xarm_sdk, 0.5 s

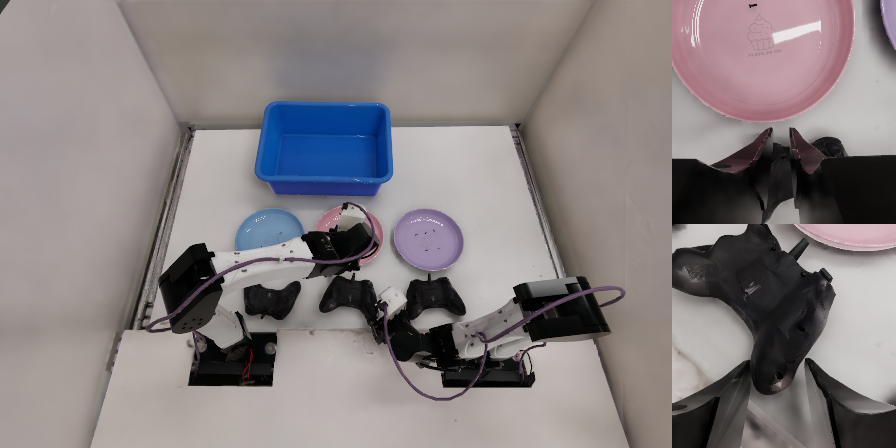R 91 -42 38, 72 60 -35, 64 -77 0, 42. L 219 28 100, 63 -17 -75, -22 -97 4, 16. Camera -175 39 967, 49 2 -87, 3 -100 -1
right.set_servo_cartesian([90.9, -41.8, 37.8, 179.2, -69.4, 40.5])
right.set_gripper_position(377)
left.set_servo_cartesian([219.0, 27.6, 100.4, 176.8, -40.9, -10.6])
left.set_gripper_position(145)

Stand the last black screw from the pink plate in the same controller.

right.set_servo_cartesian([90.8, -41.8, 37.8, 179.3, -69.4, 40.5])
right.set_gripper_position(351)
left.set_servo_cartesian([228.1, 39.1, 104.1, 181.2, -18.9, 31.4])
left.set_gripper_position(197)
